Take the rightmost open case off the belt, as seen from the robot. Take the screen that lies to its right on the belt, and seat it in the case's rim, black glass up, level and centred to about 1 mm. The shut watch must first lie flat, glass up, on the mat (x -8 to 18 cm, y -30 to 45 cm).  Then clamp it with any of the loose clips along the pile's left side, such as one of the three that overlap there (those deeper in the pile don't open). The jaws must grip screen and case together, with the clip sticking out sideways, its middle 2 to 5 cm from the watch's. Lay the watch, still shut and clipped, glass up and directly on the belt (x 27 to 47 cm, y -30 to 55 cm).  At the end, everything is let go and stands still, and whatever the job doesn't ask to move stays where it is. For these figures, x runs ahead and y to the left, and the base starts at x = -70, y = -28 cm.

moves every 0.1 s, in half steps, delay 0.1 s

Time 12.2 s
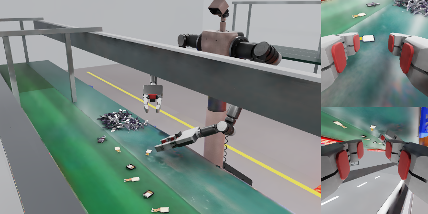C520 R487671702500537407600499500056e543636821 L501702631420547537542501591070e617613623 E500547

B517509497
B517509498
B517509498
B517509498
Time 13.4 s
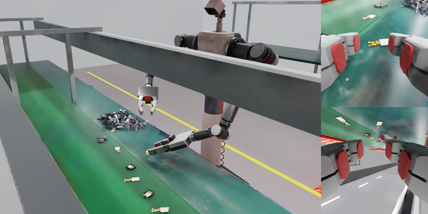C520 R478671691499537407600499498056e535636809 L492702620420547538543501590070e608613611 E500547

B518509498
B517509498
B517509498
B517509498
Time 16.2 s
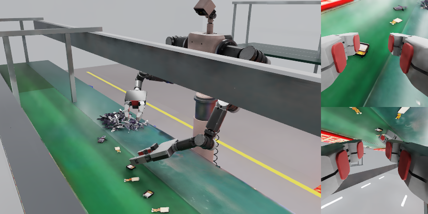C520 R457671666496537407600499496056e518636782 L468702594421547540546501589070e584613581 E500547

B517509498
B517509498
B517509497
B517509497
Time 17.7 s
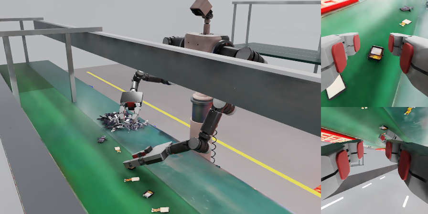C520 R451671659495537407600499495056e513636775 L462702587421547540546501589070e577613574 E500547

L501504503
L501504503
L501506503
L501506503
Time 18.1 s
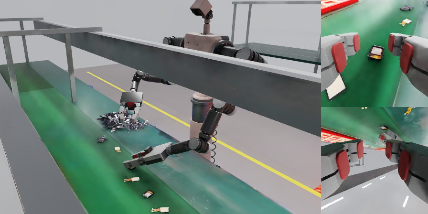C520 R451671659495537407600499495056e513636775 L462702587421547540547502588070e577614574 E500547

L499506502
L499506502
L501510503
L501506503
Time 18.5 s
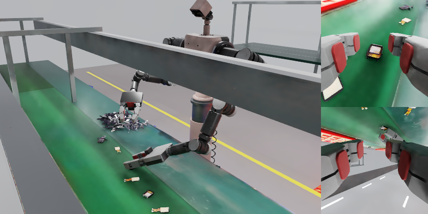C520 R451672659496537407600499495056e513638775 L462704588421546541547502588070e577615574 E500547

hold
L499504502
L499506502
L501506503
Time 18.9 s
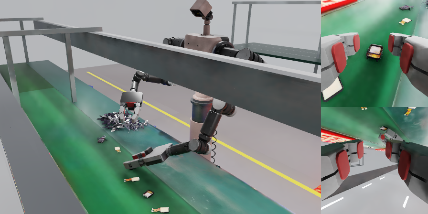C520 R451672659495537407600499495056e513638775 L462704588421546541547502588070e577615574 E500547

L501506503
L499506502
L499506502
L500510500
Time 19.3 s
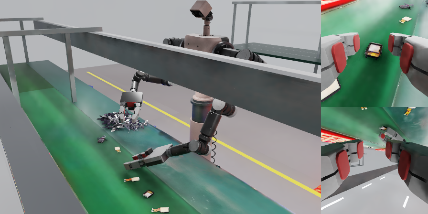C520 R451672659495537407600499495056e513638775 L462706589421546541547502588070e577616575 E500547

L500504500
L499504502
L500506500
L499506502
L499506502
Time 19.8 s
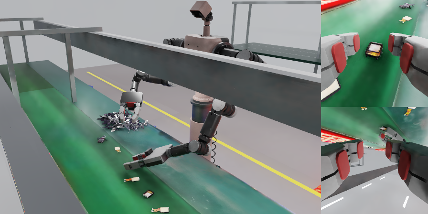C520 R451672659496537407600499495056e513639775 L462707589421546541547502588070e577617575 E500547

L500508500
L500506500
L500504500
L500504500
L500506500
L500506500
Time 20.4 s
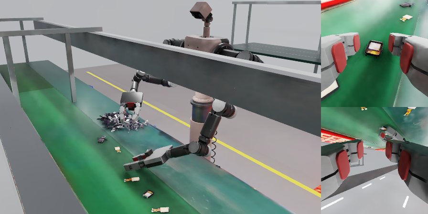C520 R451672659496537407600499495056e513641774 L462708589421546541547502588070e577618575 E500547

L501508498
L503506499
L503506499
L503504499
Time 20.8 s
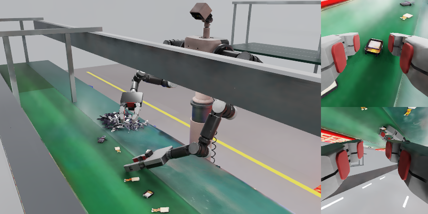C520 R451672659495537407600499495056e512642774 L462709589421546541547502588070e577619574 E500547

L503504499
L501506498
L501506498
Re496504500 L504506497
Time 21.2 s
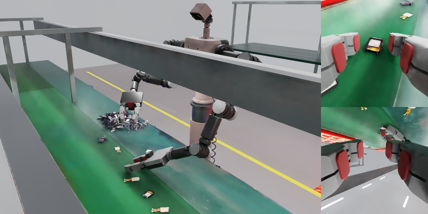C520 R451672659495537407600499495056e512642774 L463709588421546541547502588069e578620574 E500547

L500500500
L500500500
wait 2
L500502500500500500467
L500500500500500500467
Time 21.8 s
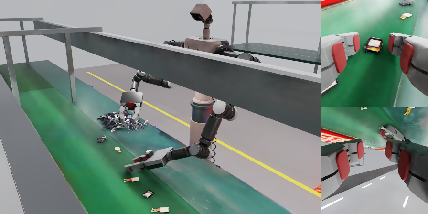C520 R451672659496537407600499495056e512643774 L463709588421546541548502588043e578620574 E500547

hold
L500502500500500500505
hold
hold
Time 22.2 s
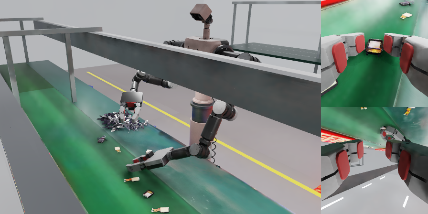C520 R451672659496537407600499495056e512643774 L463709588421546541548502588036e578620574 E500547

L500500500500500500505
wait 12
L498494504
L498488504
L494478511
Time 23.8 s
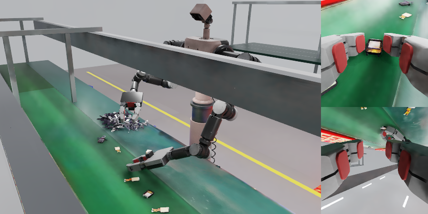C520 R451672659496536407600499495056e512641774 L463709588422546541548502588036e578619574 E500547

L489464517
L489470517
R500504500 L491478513
R500512500 L496490507
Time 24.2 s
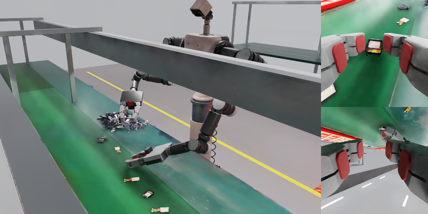C520 R451670658496536407600499495056e513637775 L461704591422547541548502588036e577615575 E500547

R499512502 L500494504
R497512501
R500508500
R500506500
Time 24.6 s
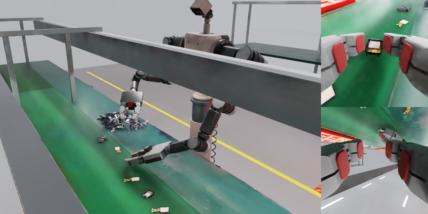C520 R451671659496537407600499495056e513635775 L461703592422546541548502588036e577613575 E500547

hold
hold
hold
hold
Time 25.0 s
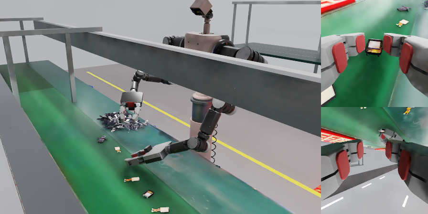C520 R451672659496536407600499495056e512634775 L461703592422546541548502588036e578613576 E500547

hold
L505498498500494500500
L513498498500488500500
L522494501500482500500
L527494501500478500500
R500506500e498510499 L528494499499476497500e675566457
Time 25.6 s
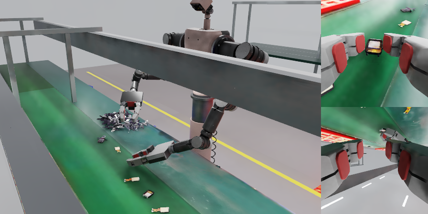C520 R451670659496536407600499495056e512629776 L463704593418545534539501592036e587615577 E500547

R500516500e498518499 L533484493498474499500e666576490
R500518500 L535476480497472501500e638566534
R500508500 L536486483499472502500e602552565
L531496493499476502500
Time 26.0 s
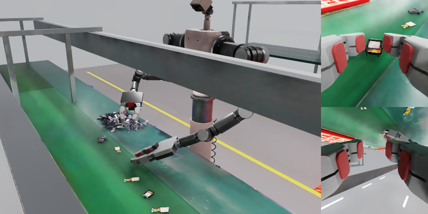C520 R451672659496537407600498495056e512630776 L470702590413546517521504598036e611626581 E500547

L530500500503478499500
L526500498503480499500
L516502499502486501500
L515500501500488500500
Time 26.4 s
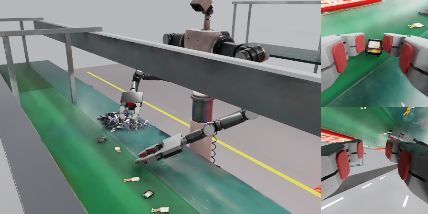C520 R451672659496537407600498495056e512630776 L475702591411546506508502600036e621632597 E500547

L519500499501486498500
L516500500502486501500
L516502500500486500500
L514502499500488500500
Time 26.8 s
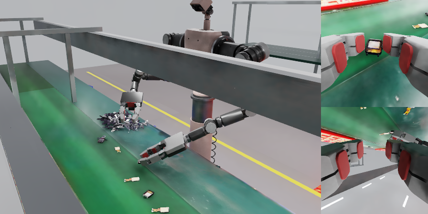C520 R451672659496537407600498495056e512630775 L478701590411546496497503600036e624633610 E500547

L509500500502492501500
L509502500503494499500
L509500500500492500500
L509500500500492500500
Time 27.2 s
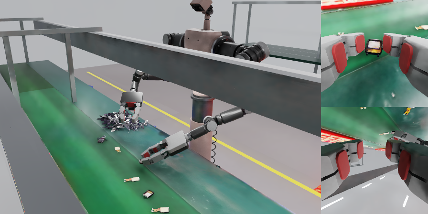C520 R451672659496537407600498495056e512630775 L480702590412546491492503600036e624632619 E500547

L509502500500492500500
L507500499500494500500
L507500499503494499500
L506500501500494500500
